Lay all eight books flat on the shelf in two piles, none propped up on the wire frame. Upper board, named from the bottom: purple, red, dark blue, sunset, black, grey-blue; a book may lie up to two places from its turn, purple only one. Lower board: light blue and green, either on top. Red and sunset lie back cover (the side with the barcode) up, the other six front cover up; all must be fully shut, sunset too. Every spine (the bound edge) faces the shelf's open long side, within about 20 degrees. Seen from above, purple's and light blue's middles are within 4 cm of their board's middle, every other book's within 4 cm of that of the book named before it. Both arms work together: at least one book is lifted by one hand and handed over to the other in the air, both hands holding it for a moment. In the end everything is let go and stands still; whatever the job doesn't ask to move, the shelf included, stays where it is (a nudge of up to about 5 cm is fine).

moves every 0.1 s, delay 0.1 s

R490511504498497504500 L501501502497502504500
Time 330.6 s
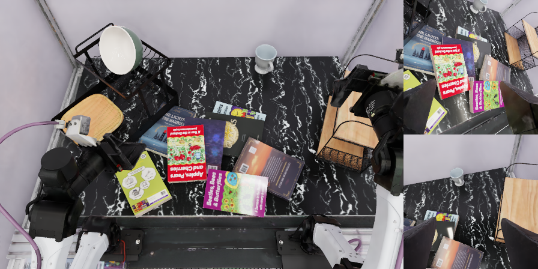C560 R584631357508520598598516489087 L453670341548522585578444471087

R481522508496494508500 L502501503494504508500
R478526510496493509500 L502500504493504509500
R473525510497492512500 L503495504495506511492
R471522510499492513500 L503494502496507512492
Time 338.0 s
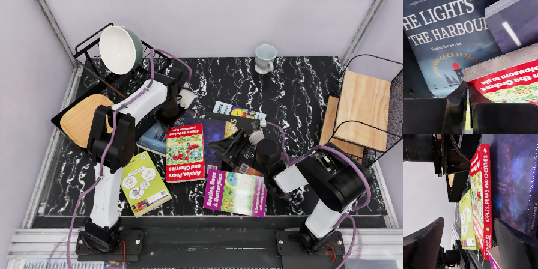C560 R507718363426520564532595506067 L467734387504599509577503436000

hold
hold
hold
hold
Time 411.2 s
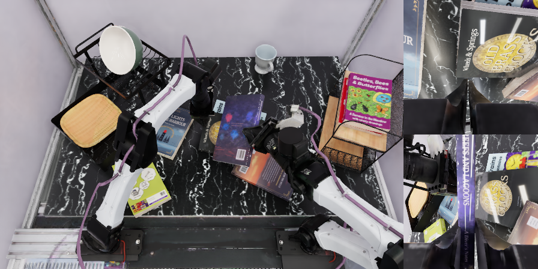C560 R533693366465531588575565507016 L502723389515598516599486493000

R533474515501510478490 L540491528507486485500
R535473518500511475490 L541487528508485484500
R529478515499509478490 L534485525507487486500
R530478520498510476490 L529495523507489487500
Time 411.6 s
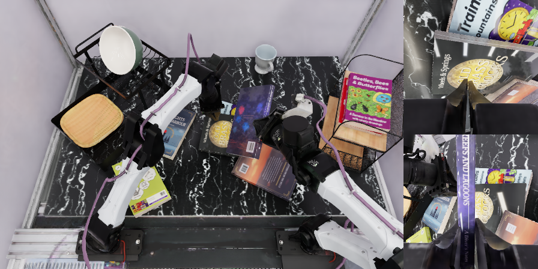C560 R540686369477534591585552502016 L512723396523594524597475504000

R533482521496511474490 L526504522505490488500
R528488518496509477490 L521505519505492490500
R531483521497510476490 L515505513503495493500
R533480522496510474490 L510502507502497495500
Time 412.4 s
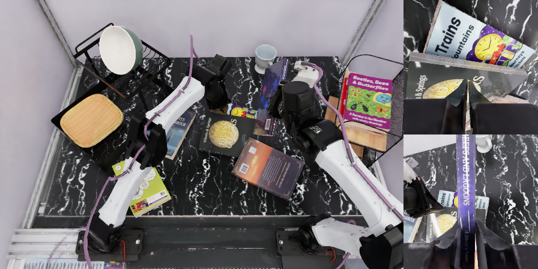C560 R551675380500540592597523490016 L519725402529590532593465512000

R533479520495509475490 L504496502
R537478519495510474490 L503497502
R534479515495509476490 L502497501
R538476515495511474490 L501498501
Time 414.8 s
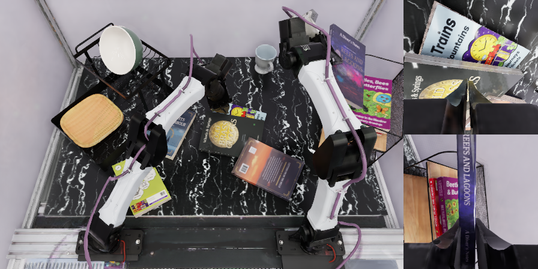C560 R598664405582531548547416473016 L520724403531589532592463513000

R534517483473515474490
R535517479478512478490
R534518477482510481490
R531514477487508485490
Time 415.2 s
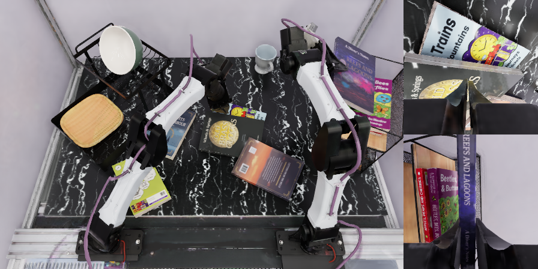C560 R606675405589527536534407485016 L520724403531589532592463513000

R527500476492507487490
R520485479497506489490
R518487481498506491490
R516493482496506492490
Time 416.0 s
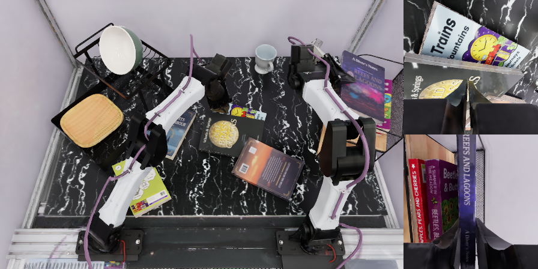C560 R614682401592521534526404489016 L520724403531589532592463513000

R512504483494506495490
R511505484495506496490
R512507484495506496490
R510506485496506497490
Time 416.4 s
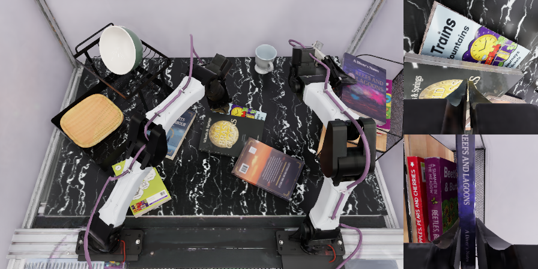C560 R616683401592520534524404490016 L520724403531589532592463513000

R510504485496506497490
R509502485496506498490
R508503485496506498490
R508503485496506498490
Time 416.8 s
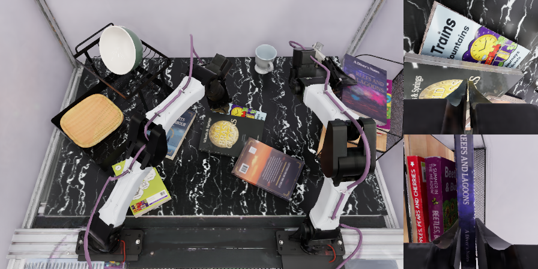C560 R616684401592519534524403490016 L520724403531589532592463513000

R508503485496506498490
R507503486496505498490
R505503488496504498490
R502502491497503498490
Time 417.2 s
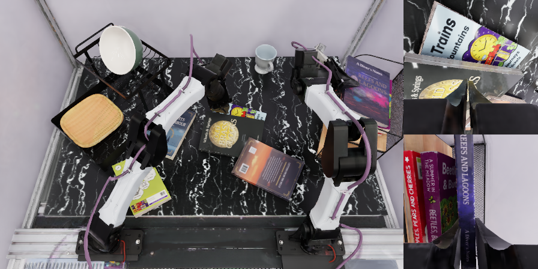C560 R618684399593519531523403490016 L520724403531589532592463513000

R500500495498502499490
R499500497
hold
hold
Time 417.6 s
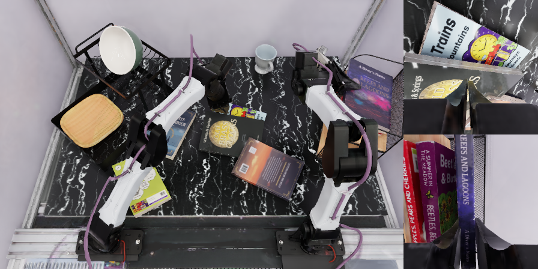C560 R619684397594518528522403490016 L520724403531589532592463513000

R498499502
R498499502
R499499502
R499498502
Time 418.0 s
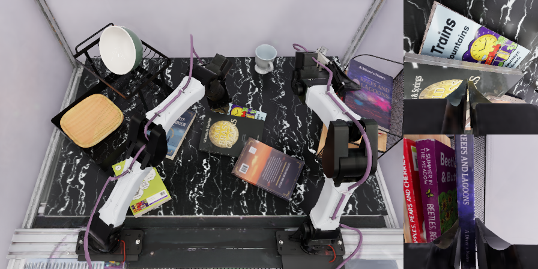C560 R619685396594518528522403491016 L520724403531589532592463513000

R499499502
R499499502
R499498502
R499499502499499501519
R500499502500499502519
R500500502501499504519
R500499503502499505500
R500500504503498506500
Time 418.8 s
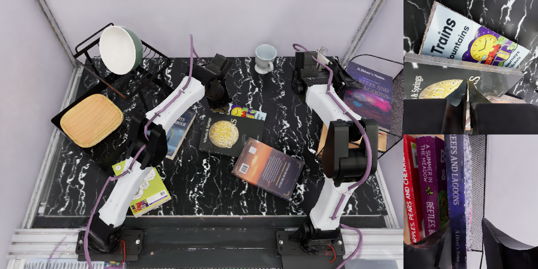C560 R619684396594519527522403492035 L520724403531589532592463513000

R500502505503498507500
R500504505503497507500
R500503505503498508500
R500505505504498508505
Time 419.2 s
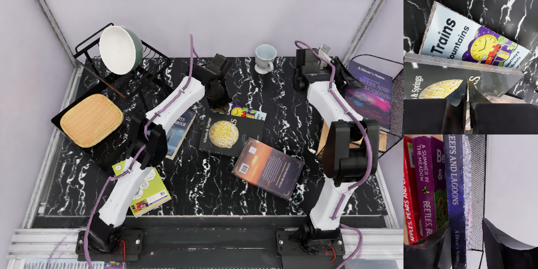C560 R619684395594522527525404490035 L520724403531589532592463513000

R500504505504498509505
R500506505504498510505
R500506505504497511500
R500506505504497511500
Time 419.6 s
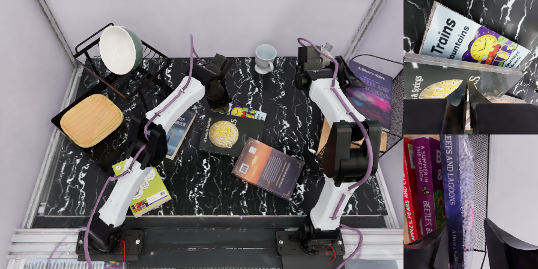C560 R619683395592527527531406488041 L520724403531589532592463513000

R500506505504497512500
R500505504505498512500
R500503504505498512500
R500504504505498512500
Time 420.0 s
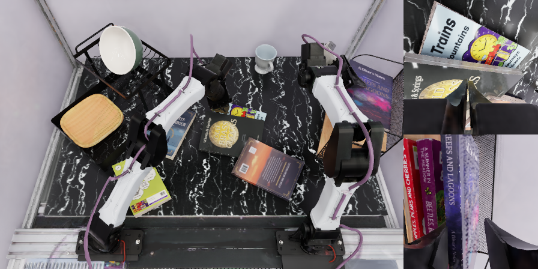C560 R619684396590533529538409486042 L520724403531589532592463513000

R500504503505498513500
R495504505505498512500
R491503506505499511500
R481502509504499508500
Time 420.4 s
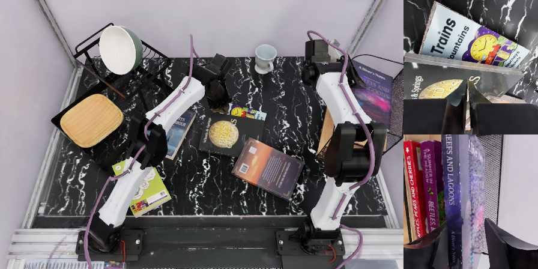C560 R619684396587540530546413483042 L520724403531589532592463513000

R475504512503498506500
R475509513501498504500
R473514513498497503500
R477515511497498502500
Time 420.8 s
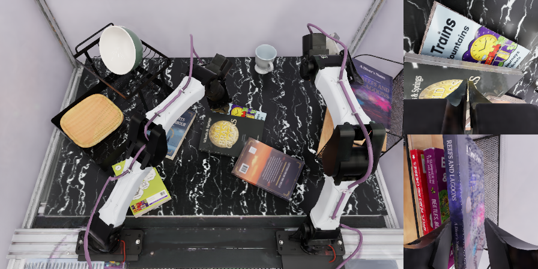C560 R615681397585542532550416478042 L520724403531589532592463513000

R481511510497499502500
R483508509
R485507508
R486509506
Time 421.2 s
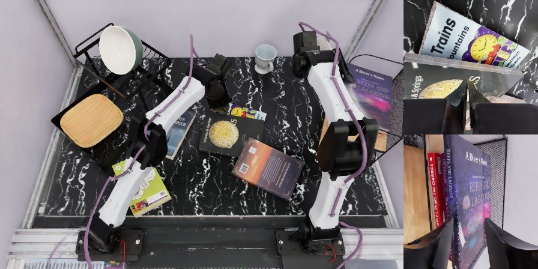C560 R610681400584543533552417478042 L520724403531589532592463513000

R486512505496500500500
R486515506495500500500
R488515505495500499500
R491515504496500499500
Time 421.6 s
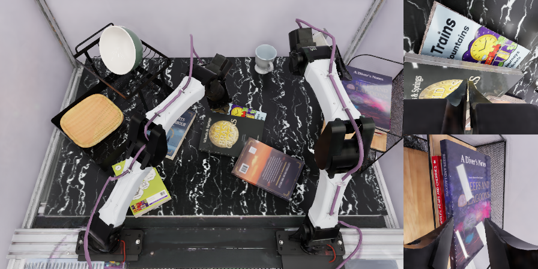C560 R607680401584544533552418477042 L520724403531589532592463513000

R494514502496500499500
R496513503496500499500
R496513503496499499500
R496513504496499499500
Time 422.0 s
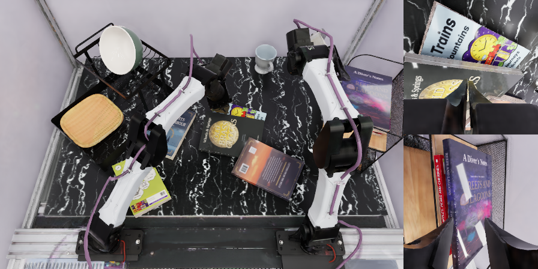C560 R606680401584544533552417477042 L520724403531589532592463513000

R496513504496499500500
R496510503497499500500
R498506501
hold
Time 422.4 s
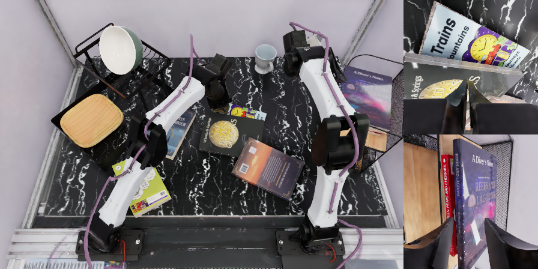C560 R605684402584544532551416481042 L520724403531589532592463513000

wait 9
R487503501497496503500
R474507503493493506500
R467513501488488510500
R465519501485485513500
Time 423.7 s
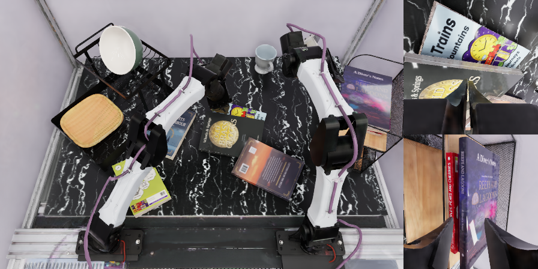C560 R602684402582546533553417484042 L520724403531589532592463513000

R471529499481483515493
R475533496478481515493
R476534494477480516489
R474534491477478517494
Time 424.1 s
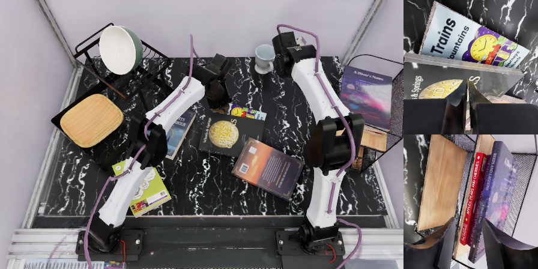C560 R594689402571560537563423503035 L520724403531589532592463513000

R473529490479478518489
R472526488480478519493
R472524487480479519487
R472525485480479520491
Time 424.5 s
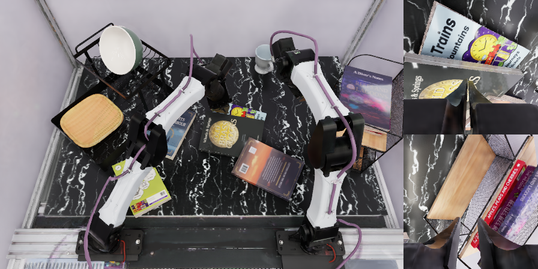C560 R589698399555576535571435528022 L520724403531589532592463513000

R473526482479479520488
R475527479479480520493
R476525477479480521488
R477523475479481521493
